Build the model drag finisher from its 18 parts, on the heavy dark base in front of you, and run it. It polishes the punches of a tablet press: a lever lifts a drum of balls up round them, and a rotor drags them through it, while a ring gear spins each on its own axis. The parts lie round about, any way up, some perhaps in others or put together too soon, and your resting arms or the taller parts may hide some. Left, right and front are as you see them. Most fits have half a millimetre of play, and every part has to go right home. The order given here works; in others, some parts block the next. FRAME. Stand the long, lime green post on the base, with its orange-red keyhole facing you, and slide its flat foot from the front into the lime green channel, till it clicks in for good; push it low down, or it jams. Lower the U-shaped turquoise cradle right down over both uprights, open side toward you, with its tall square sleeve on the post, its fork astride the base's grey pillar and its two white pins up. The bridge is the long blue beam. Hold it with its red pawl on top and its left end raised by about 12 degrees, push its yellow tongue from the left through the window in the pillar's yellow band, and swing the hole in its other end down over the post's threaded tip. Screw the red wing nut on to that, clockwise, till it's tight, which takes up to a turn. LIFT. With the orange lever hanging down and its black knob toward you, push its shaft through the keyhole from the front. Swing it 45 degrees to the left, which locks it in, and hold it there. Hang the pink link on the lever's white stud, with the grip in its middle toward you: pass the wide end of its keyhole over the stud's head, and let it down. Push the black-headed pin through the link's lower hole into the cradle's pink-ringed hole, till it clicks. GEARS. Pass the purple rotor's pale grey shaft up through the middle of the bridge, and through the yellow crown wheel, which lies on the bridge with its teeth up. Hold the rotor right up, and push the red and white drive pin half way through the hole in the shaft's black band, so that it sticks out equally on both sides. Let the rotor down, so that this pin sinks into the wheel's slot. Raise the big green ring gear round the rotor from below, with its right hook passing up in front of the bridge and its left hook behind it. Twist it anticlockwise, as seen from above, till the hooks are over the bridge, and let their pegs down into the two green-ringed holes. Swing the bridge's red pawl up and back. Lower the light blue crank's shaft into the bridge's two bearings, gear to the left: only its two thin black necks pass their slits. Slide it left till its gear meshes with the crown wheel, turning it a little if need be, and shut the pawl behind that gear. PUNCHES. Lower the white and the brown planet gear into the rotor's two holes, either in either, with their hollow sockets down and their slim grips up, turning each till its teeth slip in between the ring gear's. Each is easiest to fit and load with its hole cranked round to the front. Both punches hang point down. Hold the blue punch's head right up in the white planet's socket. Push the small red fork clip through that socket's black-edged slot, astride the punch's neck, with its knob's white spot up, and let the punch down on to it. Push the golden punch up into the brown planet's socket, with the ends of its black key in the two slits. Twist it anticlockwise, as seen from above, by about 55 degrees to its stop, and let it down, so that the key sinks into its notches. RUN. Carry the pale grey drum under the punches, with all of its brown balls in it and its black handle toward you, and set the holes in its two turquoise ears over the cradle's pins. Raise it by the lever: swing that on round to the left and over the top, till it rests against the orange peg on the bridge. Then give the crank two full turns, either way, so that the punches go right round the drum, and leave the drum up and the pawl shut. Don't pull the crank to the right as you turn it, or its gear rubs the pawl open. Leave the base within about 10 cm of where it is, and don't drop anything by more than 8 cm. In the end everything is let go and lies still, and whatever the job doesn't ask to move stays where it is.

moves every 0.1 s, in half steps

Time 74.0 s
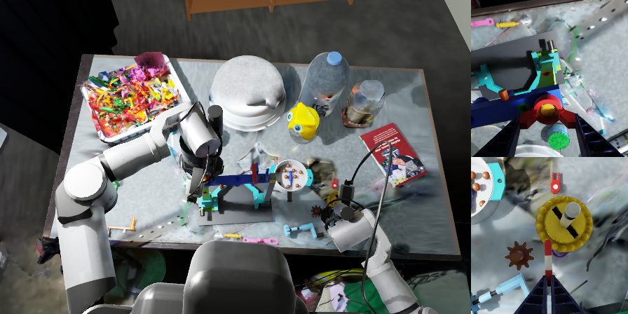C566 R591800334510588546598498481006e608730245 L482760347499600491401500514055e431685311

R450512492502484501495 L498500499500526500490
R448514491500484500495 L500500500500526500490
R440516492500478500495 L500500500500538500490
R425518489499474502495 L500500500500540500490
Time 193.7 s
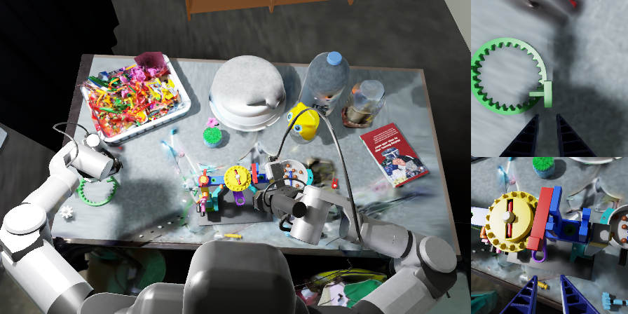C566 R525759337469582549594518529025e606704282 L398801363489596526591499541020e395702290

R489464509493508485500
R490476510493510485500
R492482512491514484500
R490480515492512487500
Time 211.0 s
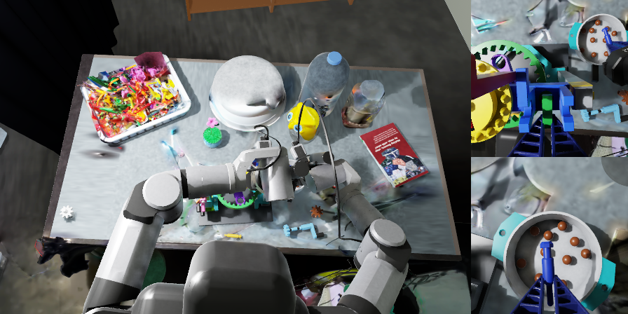C566 R560812372479589541592504540011e590717290 L527767346498595530600500506009e467691308

hold
L501500503500496500492
L499502504
L499506502
L500510500
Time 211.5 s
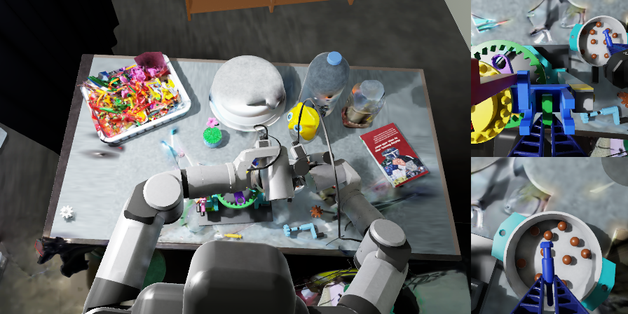C566 R560812372479589541592504540011e590717290 L527768347498595530600500508009e468691308

L500512500
L500512500
L500508500
L500504500
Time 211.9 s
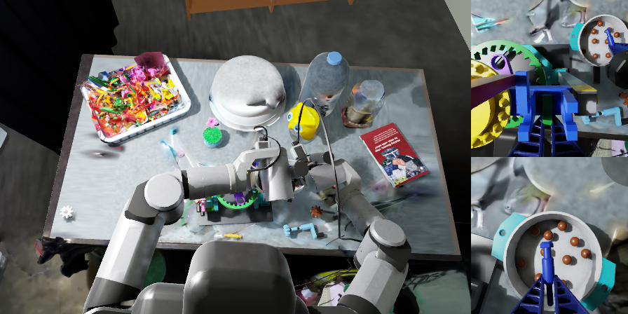C566 R560812372479589541592504540011e591717289 L527769347497595530600500508009e468692308

hold
hold
R502498470505492503490 L500502500500498500514
R500498440510484507490 L500502500500498500512
R504506420509480508490 L500502500500500500509
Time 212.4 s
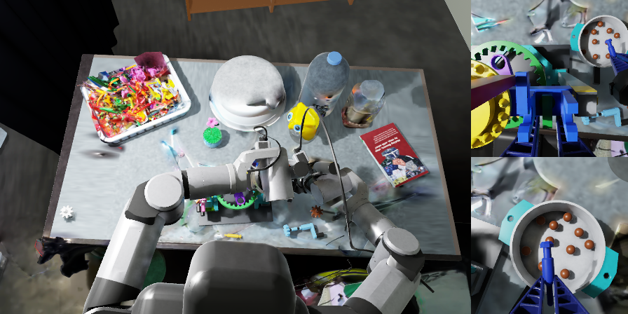C566 R561811365473586543588504546011e598716283 L527769347497595530600500509019e468692308

R489504422507478507490
R486502425507478505490
R481502426507478505490
R476506425503478502490 L501490484
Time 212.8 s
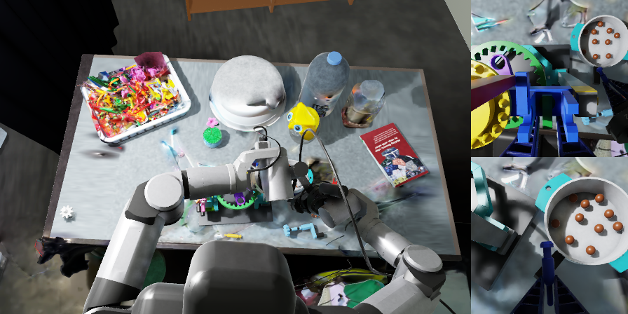C566 R558811351464583543580504560011e608715273 L527769346497595530600500509019e468692308

R468506427503478499490 L503478468
R463504431503478499490e518504466 L505472462
R456506433500478500490e511508474 L484484467501496498500
R452504440498478499490 L461498473501492498500
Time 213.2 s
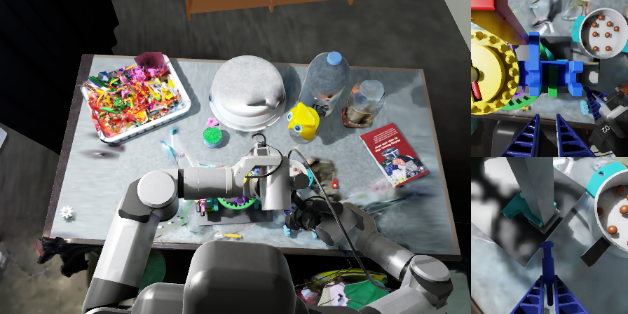C566 R550812337458582538569503572011e611715268 L525766340497595531599499512019e464690309

R448504445499478497490 L449504475501492498500e448490512
R470504462498488499490 L471504482e471490507
R464506468498488499490 L463510487500494500500
R455508464499482497490 L443516487503486499500
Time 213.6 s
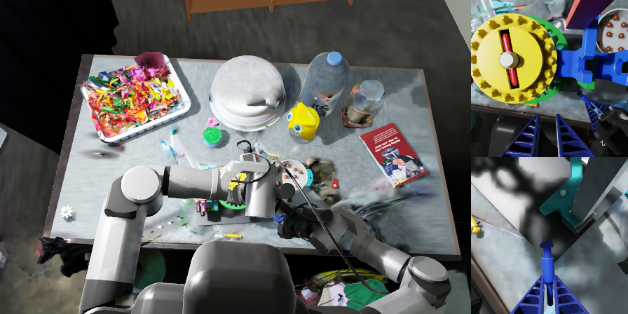C566 R542813330455583533561501580011e610716268 L516767337496595532598498518019e455689311

R437508454499478497490 L429522487503486499500
R463506472499486497490 L457514488500494500500
R457506478498486499490 L456512489500492500500
R445510477501482496490 L441516491503486499500
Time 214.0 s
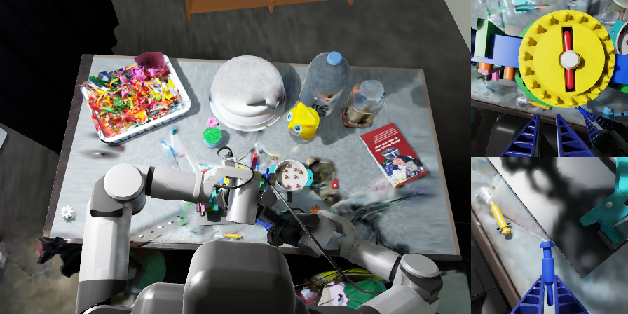C566 R532815324454584527550500586011e607720270 L505771335494594533596497526019e446690312

R431512469501478496490 L428522489502484501500
R459508479499486497490 L456514489501490503500
R459508486499486497490 L456514494501490503500
R444514486501482496490 L441516493502486501500
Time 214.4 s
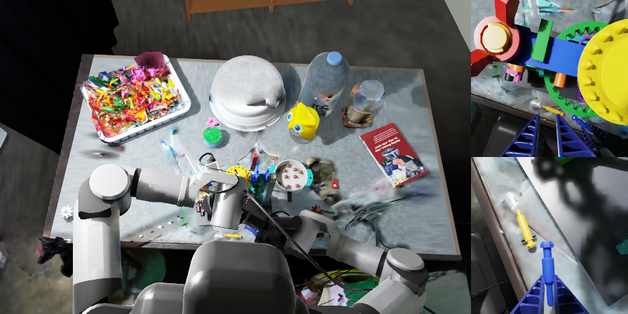C566 R521817320453586521540499592011e601724274 L494774334490594533594498535019e438691312

R429514483501478496490e455536520 L428522492502482501500
R461510490501488496490e473524508 L457514492502490501500
R459510496501488498490 L455514495501490503506
R447518492501482496490 L439516497502484504506
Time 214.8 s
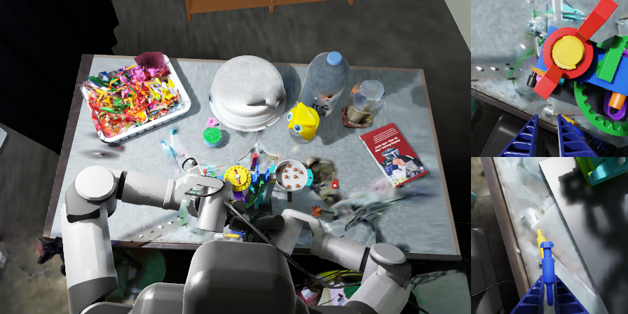C566 R510819318453587516528497596011e594729278 L483777333486593533590498545023e430692311

R429518490501478496490 L426522495501480506500
R460512494499488497490 L456514494501488503500
R462512498499488497490 L455514498502488504500
R449520496499480494490 L441516501502482504500
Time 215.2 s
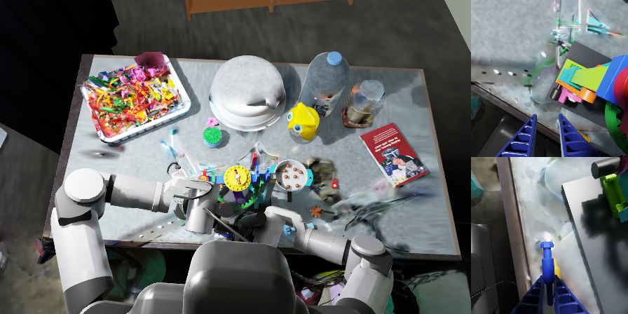C566 R499822317453588510516497599011e584731283 L472781333480592533584499554024e424693309

R430520496501478496490 L426522498501478506500
R463514501501488496490 L455512498501488506500
R478512500499492497490 L455514498501488506500
R477514501499490497490 L441516501501482506500
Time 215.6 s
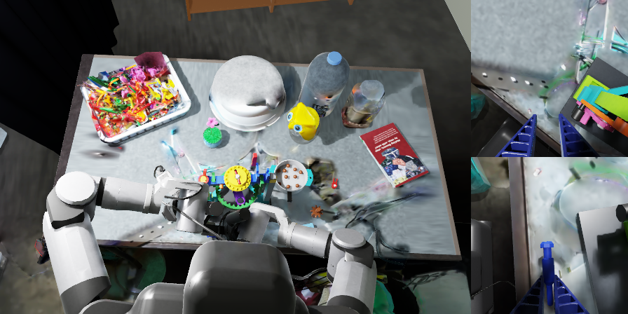C566 R491825317455589505506497600011e574733287 L461784333473591531577502564025e419694307

R467512499499488497490 L425522499502478508500
R482508502501494498490 L453514501502486504500
R490506500501496498490e485508497 L453514501501486506500
R490508500 L440516502503482507500
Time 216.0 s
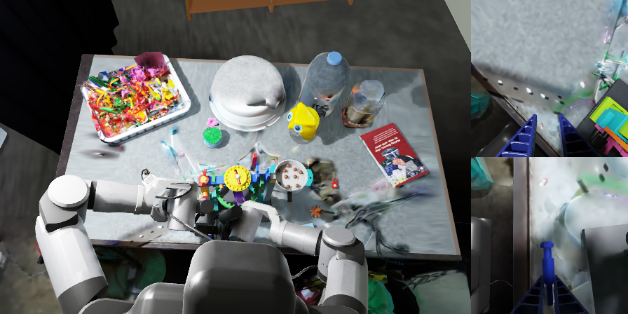C566 R486826317455589504501496600011e569734288 L450787333465589529569504572025e415695305

R483508500498496499490 L426522502502478508500
R492506502 L454514500501486506500
R494502501 L454514503503486507500
R496504499500498500490 L440518502503482507500
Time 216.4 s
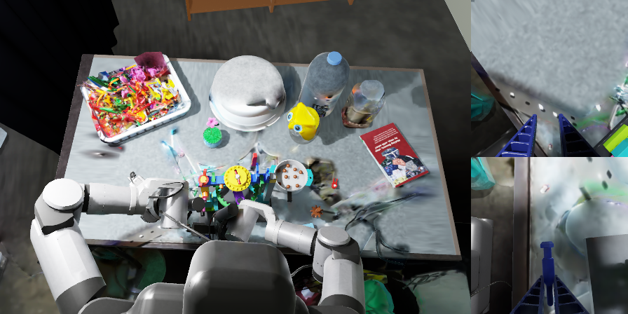C566 R484827317456590502499497600011e566734288 L439791333458587525560506580025e411697303

R493504500500496500490 L424522501502478508500
R496504499 L454514503501486506500
R496504499 L454514503502486508500
R494504498500498500490 L440518502503480509500
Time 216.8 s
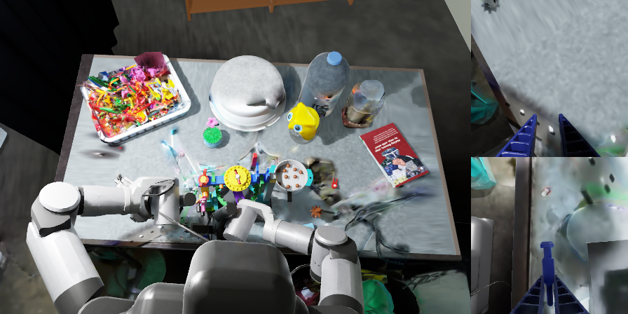C566 R483828317456590501497497600011e565734288 L427794334451585521550507586025e409698301

R491504499501496498490 L427522500502478511500
R496502499 L453514501503486507500
R500504500 L454514503503486507500
R502508501 L439518504503482509500
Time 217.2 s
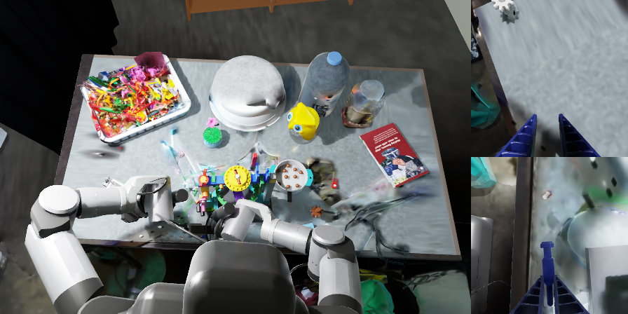C566 R482828317456590501496496600011e563734289 L416798334444581516539508592025e407700300

R498510499 L424522504502478511500
R499506497 L456514501501486506500
R499506497 L457512499503486507500
R499508497 L441516501503482509500
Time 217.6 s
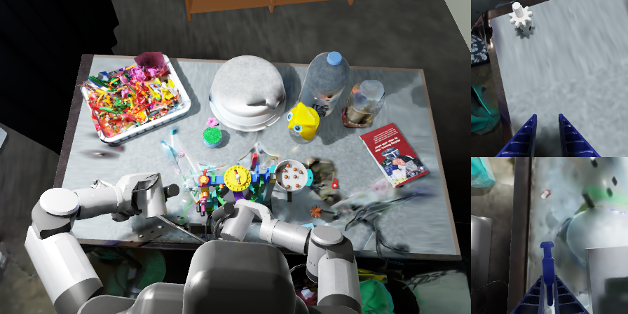C566 R482829317456590502496496600011e562735288 L405801335438577511527509596025e407703299

R499510497 L427520500504480512500
R501508496 L456512501503486507500
R499506497 L456512501503486507500
R499506497 L443516502503484509500
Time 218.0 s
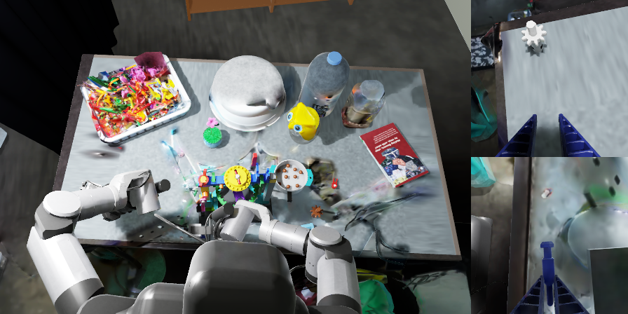C566 R482830317456590501496496600011e562735288 L396804335433574506518508598025e407705298

R501506498 L426518498504480512500
R502506497 L454512500503488507500
R501504496 L454510500503488507500
R499502497 L441514501506484509500
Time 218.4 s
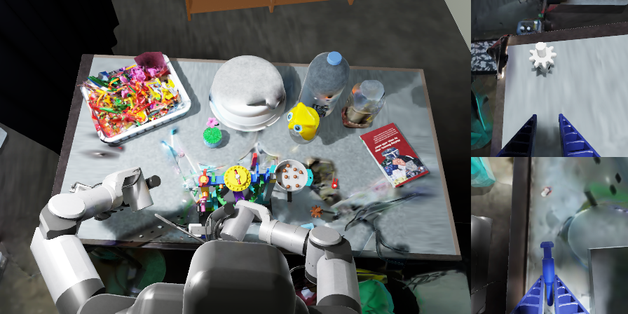C566 R482831317456590501496496600011e561735288 L383807335428569500506506600025e408709298

L425516497506480512500e504532488
L453510497503488507500
R499502497500498500514 L456510496504488505500
R499502497500498500511 L448510501505486506500
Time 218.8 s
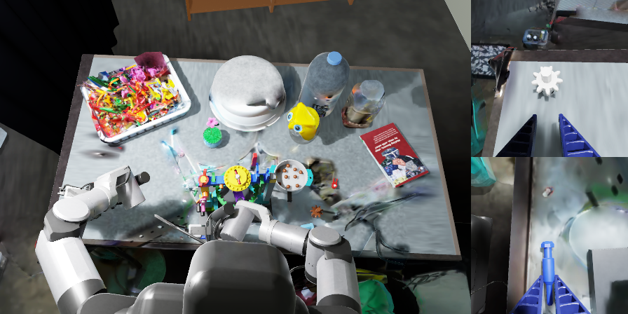C566 R482831317456590501495496600017e561735288 L371809335424565495496502600025e409714296

R500500500500500500508e500492507 L442510496504486508500
Re499492509 L465506498503490507500
R503500502 L480504498502494504500
L484504499502496501500
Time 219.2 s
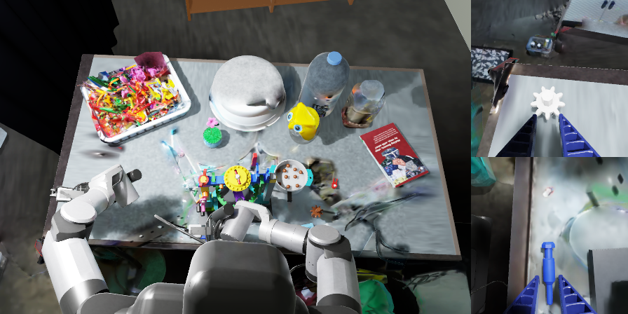C566 R482831317456590501495496600021e562734289 L364811335422562492490500599025e411718296

R506490499 L489502498
R509480501
R506480502
R504482501
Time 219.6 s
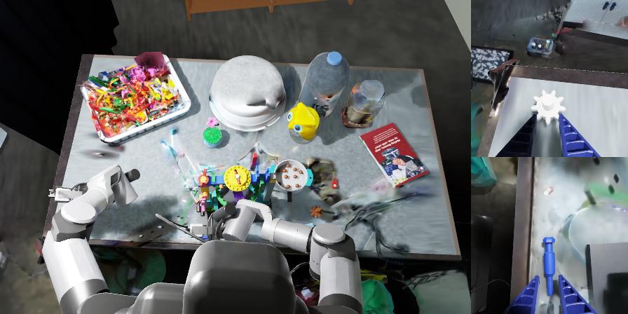C566 R483828317456590501495496600021e564733289 L363811335422562491489500599025e411718296

R504486501
R504488501
R503488499
R502492501
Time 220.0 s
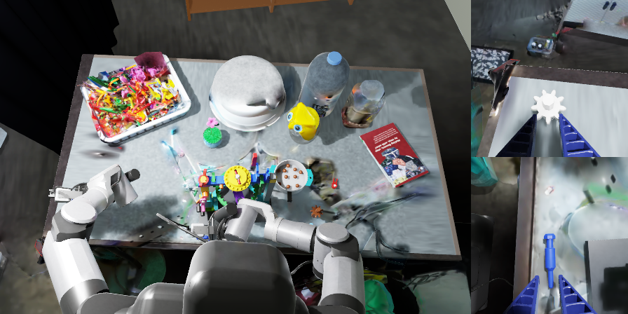C566 R484826317456590501495496600021e566732290 L364811335422562491489500599025e411718296

R502492501
R504492501
R503494502
hold
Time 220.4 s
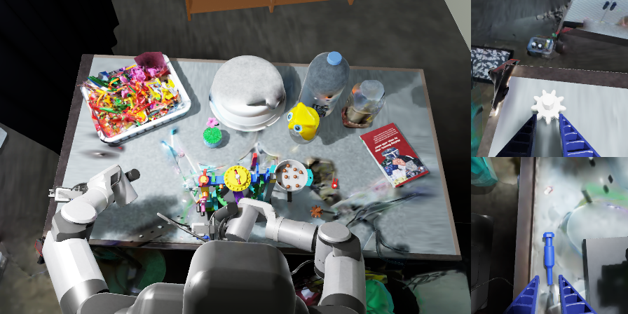C566 R485825317456590501495496600021e567732290 L364811335422562491489500599025e411718296

hold
hold
hold
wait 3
R528490495494514501500 L484512499
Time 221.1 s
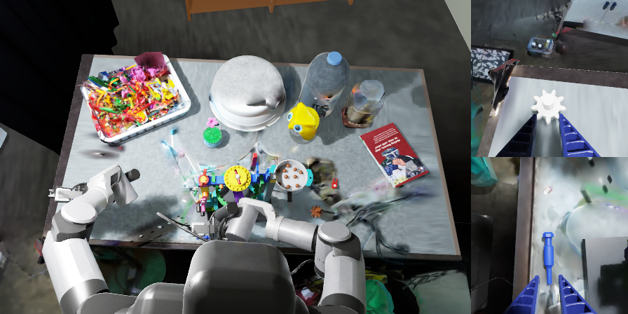C566 R486824317456590501497497600021e568731290 L363811335422562492489500599025e411718296

R556482490490528500500 L470526498
R545488492494520498500 L473518493
R537486489494520501500 L477514494
R553482490490530500500 L478518497
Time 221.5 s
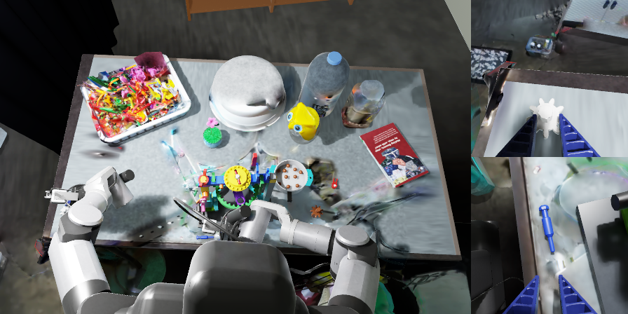C566 R496821315457590504516503599021e578730287 L359816335422562492489500599025e414722295

R566484489488534499500 L483512493
R556482493490534500500 L491504496
R556484493490534500505 L496502499502498501475
R555486494490532500505 L498500499500498500475
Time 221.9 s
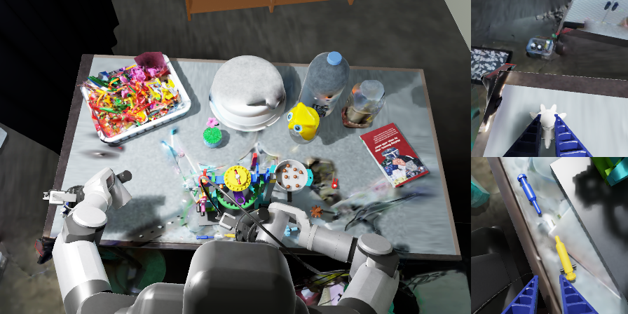C566 R509818314459591508540510591024e589728282 L357817334422562491488500599015e415724294

R552488495488532499505 L501500498500500500486
R548488497488534499500e534500468 L500500500500500500486
R547490499489534502500e530502467 L500482500500500500486
R547492499487534501500 L500466500
